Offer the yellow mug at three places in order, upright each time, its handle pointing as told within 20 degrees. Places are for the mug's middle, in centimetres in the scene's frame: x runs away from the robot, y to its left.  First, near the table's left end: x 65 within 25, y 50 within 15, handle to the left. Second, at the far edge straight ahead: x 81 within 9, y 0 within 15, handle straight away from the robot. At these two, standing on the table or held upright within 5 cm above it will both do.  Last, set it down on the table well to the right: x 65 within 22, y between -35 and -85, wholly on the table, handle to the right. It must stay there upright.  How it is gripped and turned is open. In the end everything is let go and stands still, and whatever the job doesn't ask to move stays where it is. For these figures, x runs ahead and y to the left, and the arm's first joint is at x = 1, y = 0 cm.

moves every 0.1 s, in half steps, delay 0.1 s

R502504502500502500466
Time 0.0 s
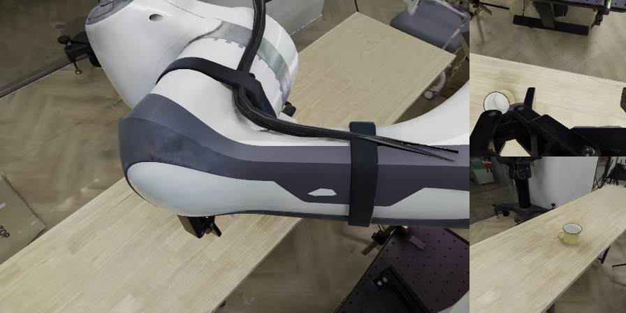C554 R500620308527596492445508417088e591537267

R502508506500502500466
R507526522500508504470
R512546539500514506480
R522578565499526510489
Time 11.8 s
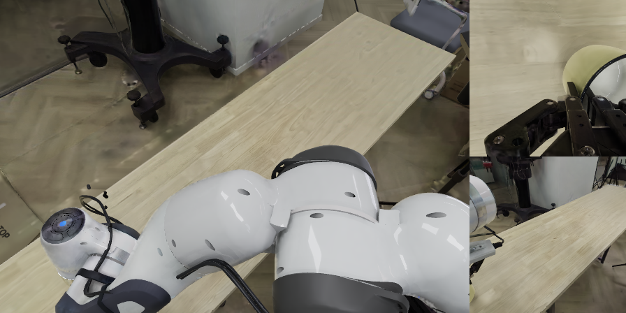C554 R418711295487599490432483429010e526584284

R494506494
R496504492
R498504492
R498504492
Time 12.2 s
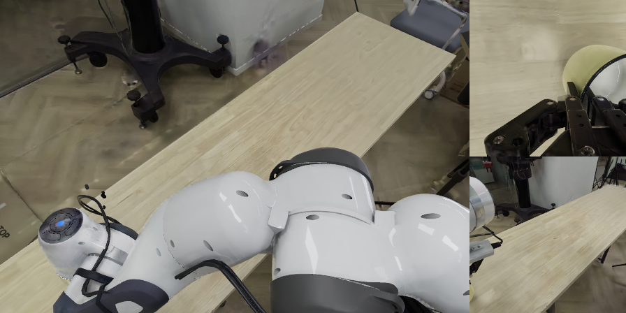C554 R418711295487599490432483429010e525585284

R498504494
R500502494
hold
hold
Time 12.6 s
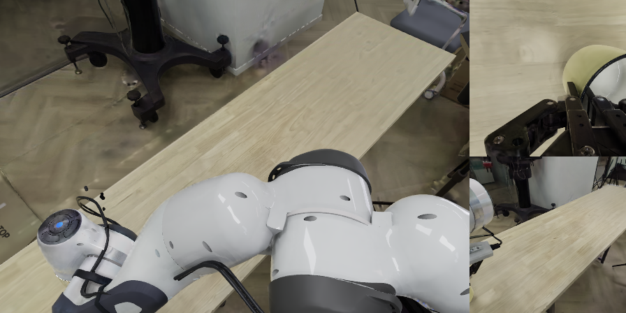C554 R418712294487599489432483429010e525586285

hold
hold
hold
hold
hold
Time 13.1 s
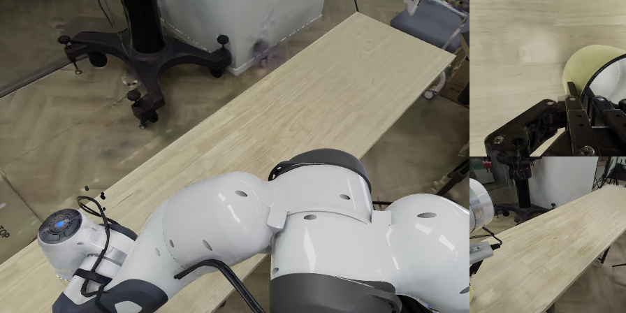C554 R418712294487599489432483429010e525586285

R504498504
R506496508500502500490
R518492533500514500490
R531488554500524500490
R553484591500540500490
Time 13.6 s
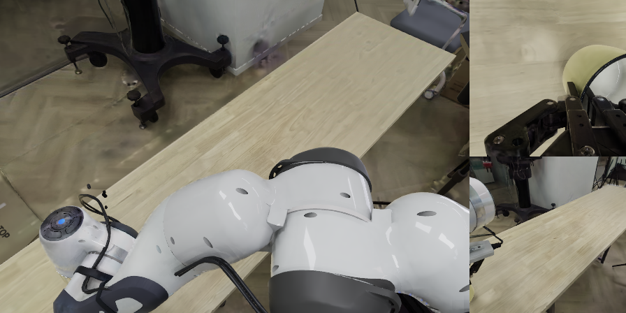C554 R418712296487599489430483431010e525586286

R572478620500552500490
R584472641502562502490
R592470647502568502490
R592468645502572504490
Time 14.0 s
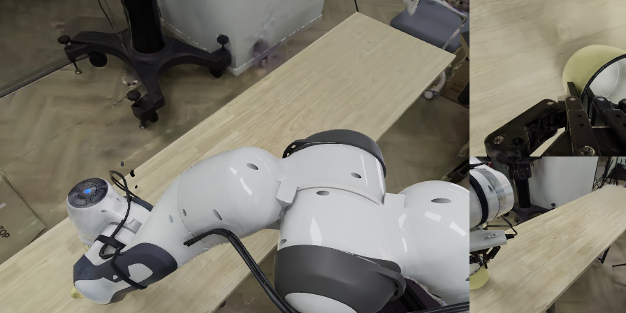C554 R427711318486599492412484455010e529582291

R590470641502572504490
R587474639504572504490
R583476637504572504490
R579482639504572504490
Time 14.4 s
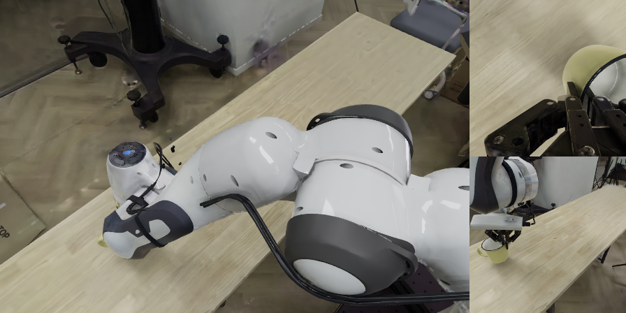C554 R440709341485599498402485490010e533577296

R575486638504572504490
R570490642504572504490
R564496646506572504490
R558502645506570504490
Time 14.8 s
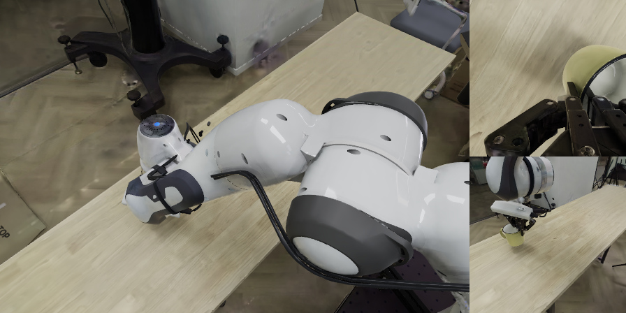C554 R452708362486599503405485526010e535577300

R550510647506570504490
R537516636506562504490
R527518626504556502490
R515518597504544502490
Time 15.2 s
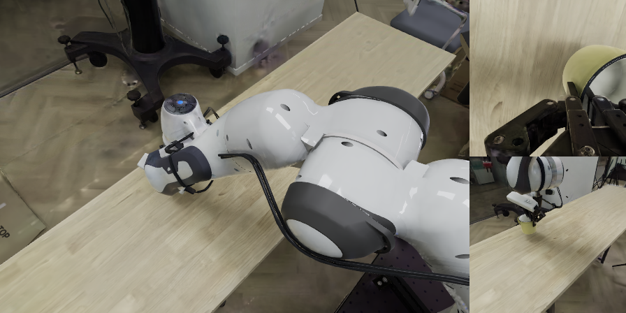C554 R461710383487599510419484556010e536581305

R506516576502534502490
R495510548502522502490
R492506530502512502490
R491500518502506500490
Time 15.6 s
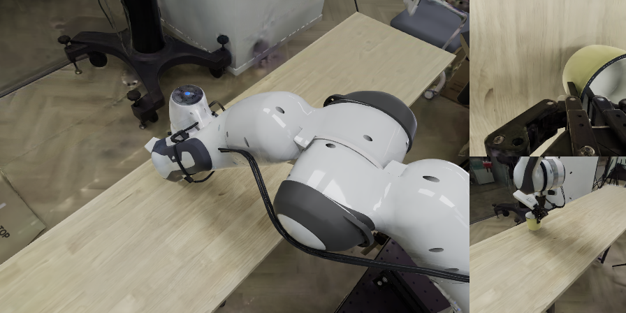C554 R463712391488599511427484567010e535585308

R491498512
R493496510
R493494510
R495494510
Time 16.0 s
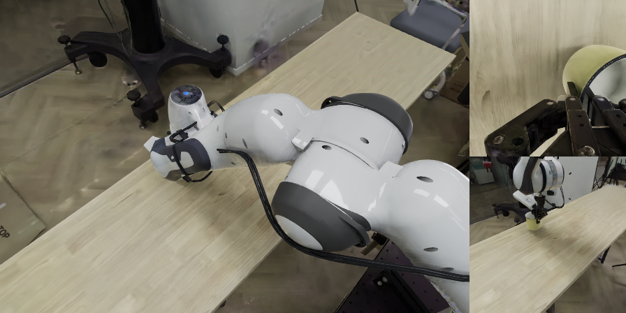C554 R463713391489599511428484568010e534587308

R497494510
R498496508
R498498504
hold
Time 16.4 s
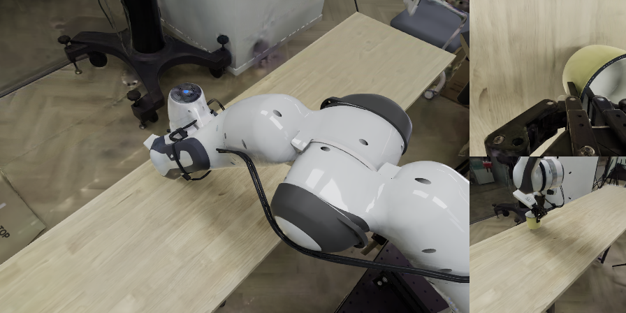C554 R462712393489599512429483568010e534587308

hold
hold
hold
hold
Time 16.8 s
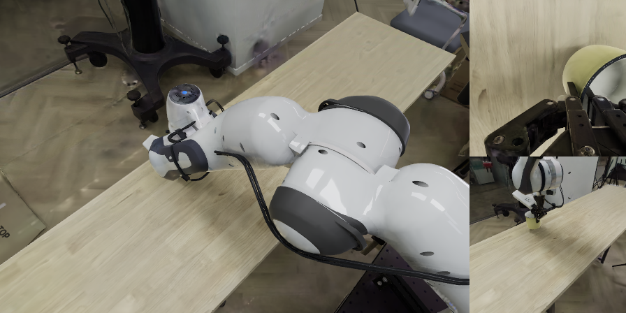C554 R462712393489599513429483568010e534587307

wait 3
R504498500500502502490
R508496502
R533492514500514502490
R557488525500524500490
R596484541500540500490
R625478551500554500490
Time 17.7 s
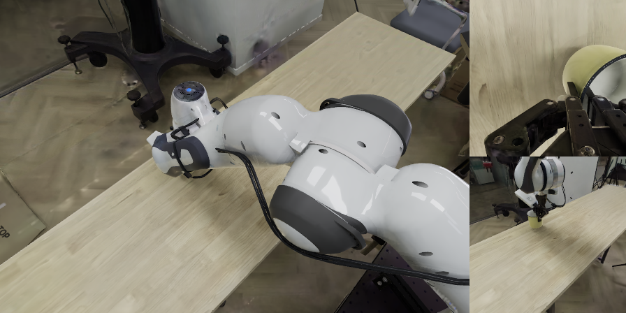C554 R468712397490599514435483575010e535587308

R645472556500564502490
R655468559500568502490
R657470559500570504490
R655472559502572504490
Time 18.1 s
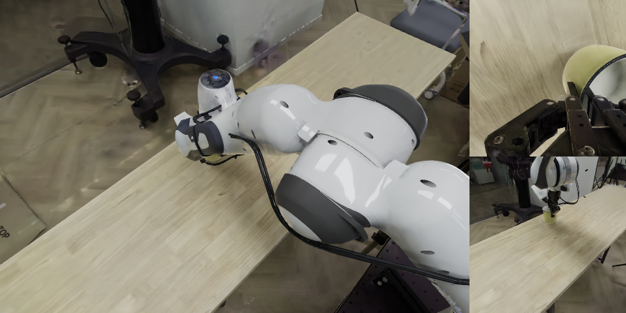C554 R490710409497599516463484592010e537584310

R651480560502572504490
R649484560500572504490
R647492564500572504490
R646498568500572504490
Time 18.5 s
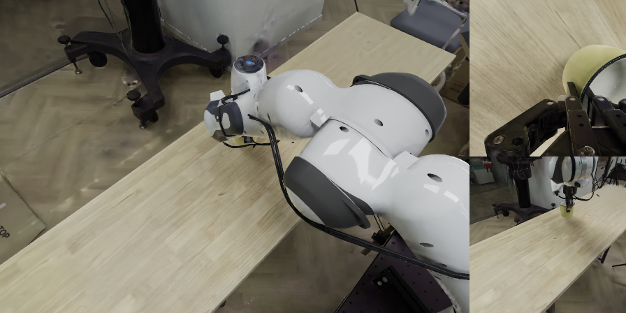C554 R510708419501598518494482598010e541582313

R646506576500572502490
R646514582500570502490
R641520588500570500490
R637526594500568500490
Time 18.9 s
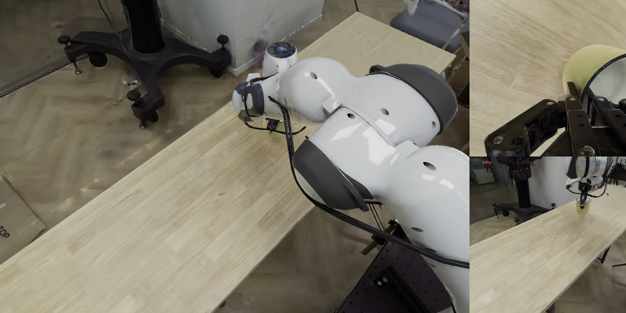C554 R537708432507599515535483592010e546585321

R621528591500562500490
R607532586502556500490
R580532571502544500490
R557534557502534500490
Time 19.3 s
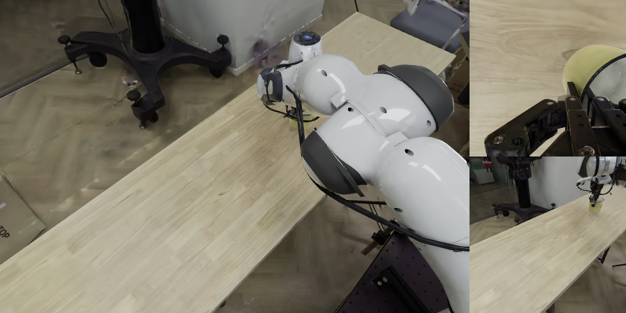C554 R556711444511599512561483578010e551593329

R530532538500522500490
R513530525500514498490
R503528514500508498490
R499526510
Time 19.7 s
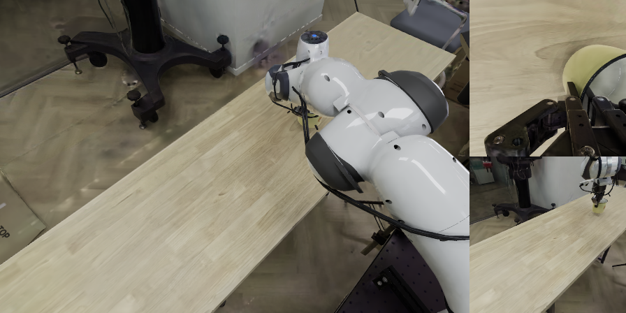C554 R560715448512599512567483572010e553599333

R502522506
R504518506
R506514506
R508512506
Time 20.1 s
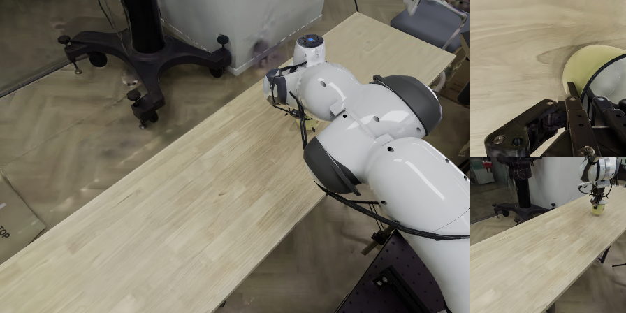C554 R559717448513598511567483572010e553601334

R508508506
R506506504
R506504504
R506504504
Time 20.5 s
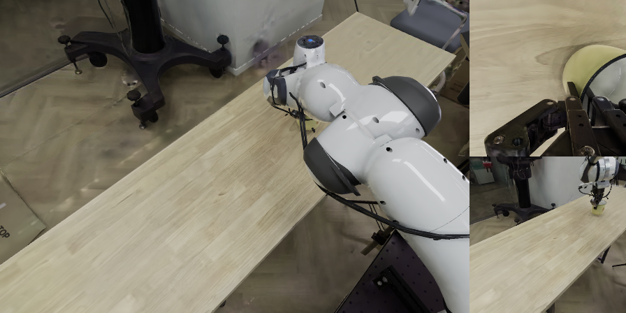C554 R560718448513598511567483572010e553602334

R506504504
R504506502
R502504502
R498504500
hold
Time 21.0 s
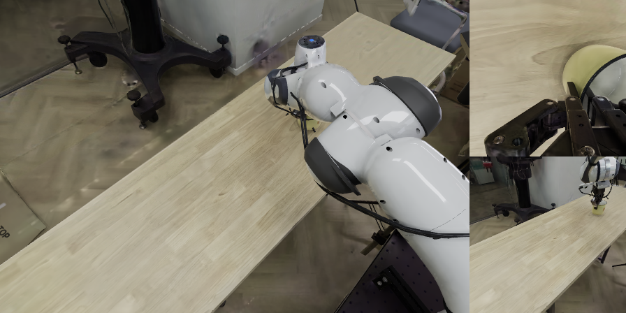C554 R560718449513598511568483571010e554602334

hold
hold
hold
hold
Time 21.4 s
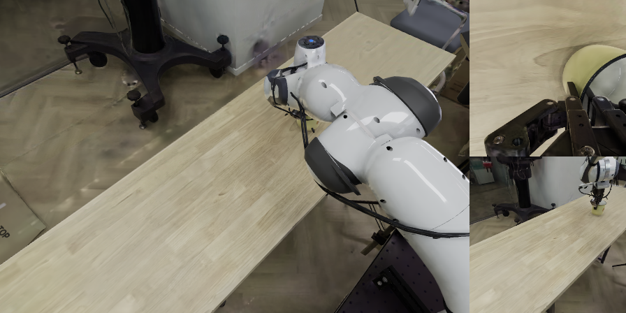C554 R560719449513599511568483571010e554602335

hold
R502498500500500500540
R502498500500500500540
R502498500500500500540
R502502496500500500535
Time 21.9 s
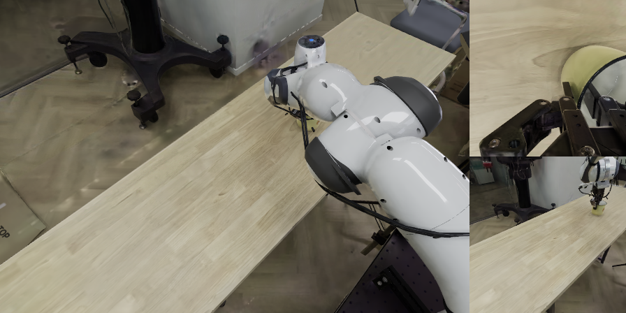C554 R560718449513598512568483571025e554603335

R502504494500500500525
R500504492500500500516
R500504492500500500507
R500504494
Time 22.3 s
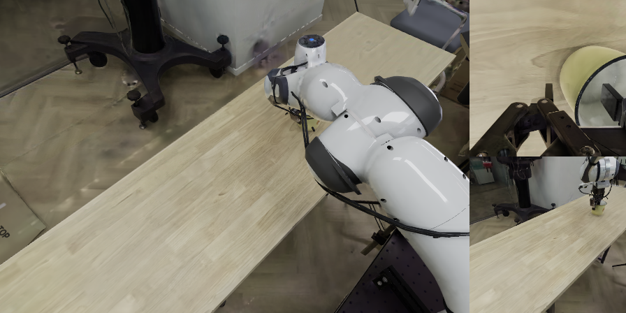C554 R560718449513599512568483571055e554603335

R502502494
hold
hold
hold
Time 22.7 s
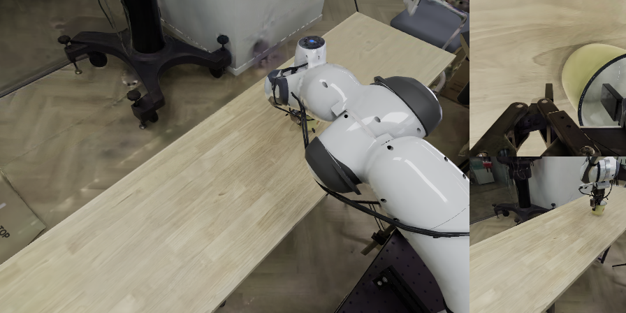C554 R560719449513599511568483571055e554602335

R498496500
R498496500
R496486498
R496476496
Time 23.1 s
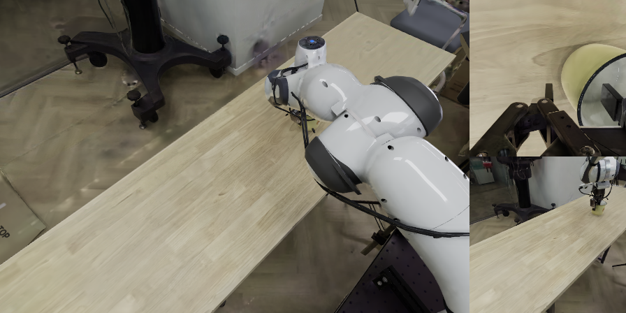C554 R560718449513598512568483571055e554601334

R494450494
R493426490
R493404486
R493392480
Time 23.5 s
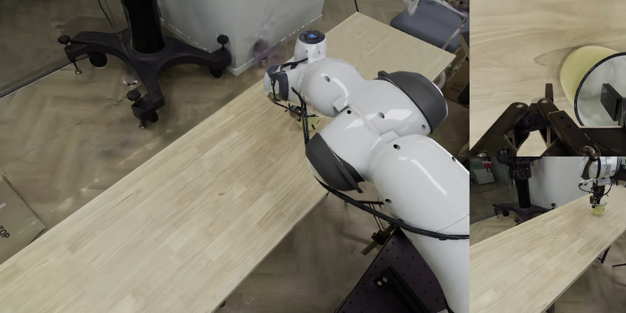C554 R558710449512598514567481571055e553596332

R495404476
R499420474494502500500
R503452476492502500500
R509476482492504498500
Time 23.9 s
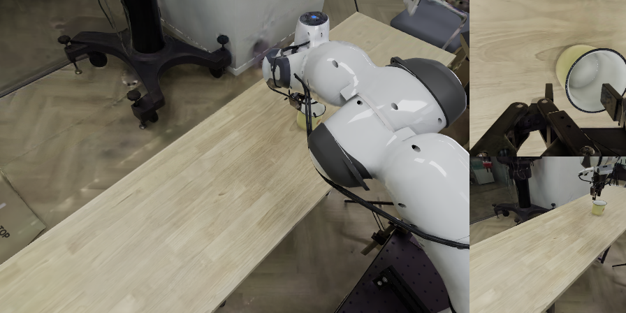C554 R556697448511598514567482572055e553588329

R511492487494502498500
R510498493494502496500
R508498494496502496500
R506496496
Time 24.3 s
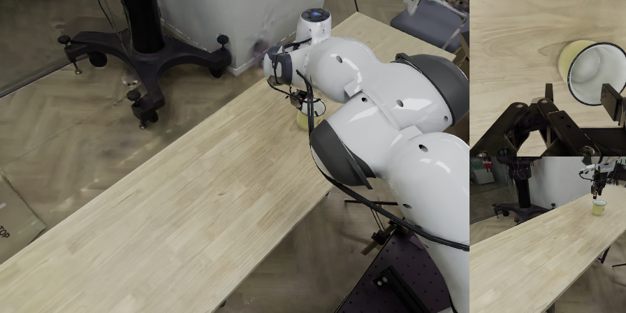C554 R557697446512598513567483572055e553586328

R506496498
R504498500
hold
R500502504
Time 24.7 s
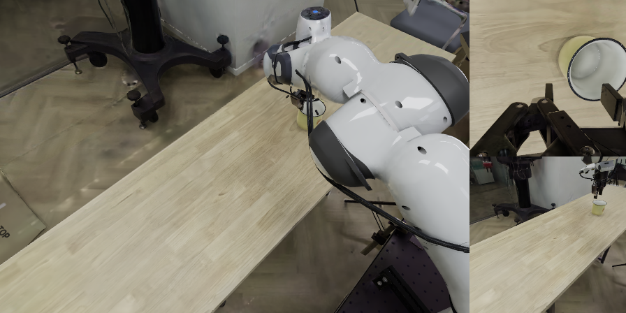C554 R557696445513598512568483572055e553586327

R500504506
R500504506
R500504506
R500504506
R498502506
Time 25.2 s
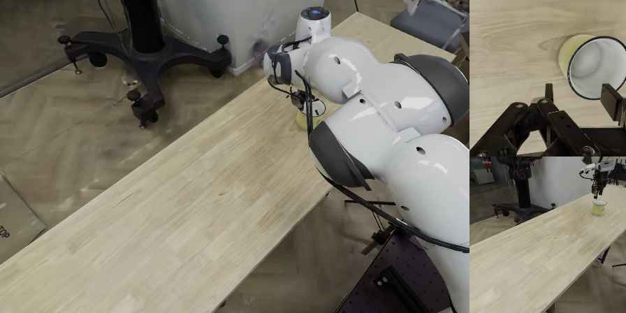C554 R558696445513598512568483571055e552586327

R498500506
R498500504
hold
hold
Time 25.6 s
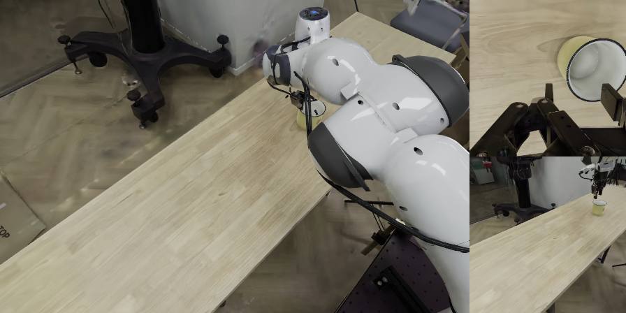C554 R557696446513598512568482572055e552587328

hold
hold
hold
hold
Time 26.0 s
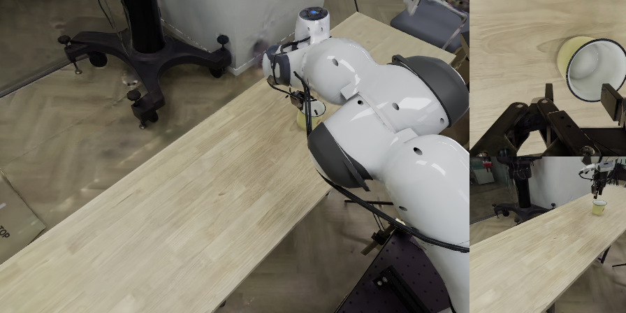C554 R557696446514598512568482572055e552587328

hold
hold
hold
hold
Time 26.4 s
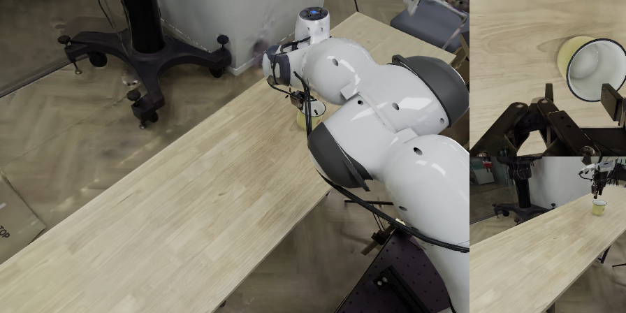C554 R557696446514598512568482572055e552587328

hold
hold
hold
hold
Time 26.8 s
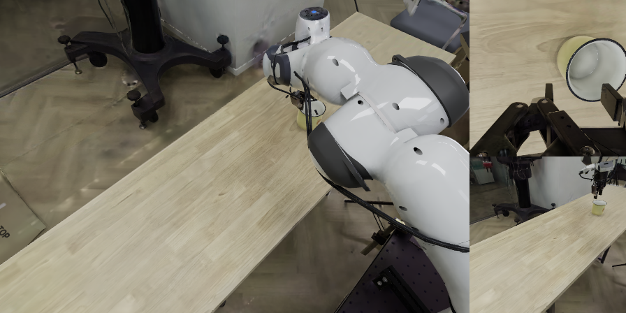C554 R558696446514598512568482571055e552587328

done
